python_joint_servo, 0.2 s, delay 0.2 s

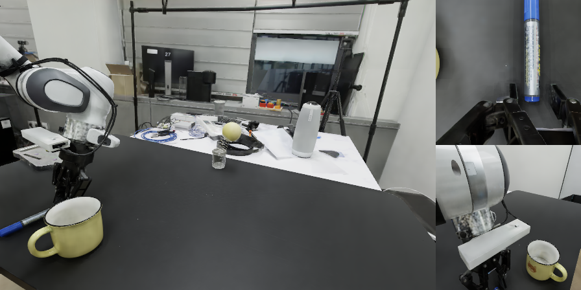R joints -104 -50 131 -124 62 118 -9, 375 224 18, -40 7 -91, 16 99 0, 40. Camera 98 -301 370, 87 35 -34, 39 -92 6
arm.servo_j([-1.809, -0.881, 2.284, -2.157, 1.083, 2.056, -0.156])
arm.gripper.move(0.040)

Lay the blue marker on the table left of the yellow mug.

arm.servo_j([-1.677, -0.739, 2.075, -2.192, 0.924, 1.934, -0.068])
arm.gripper.move(0.066)
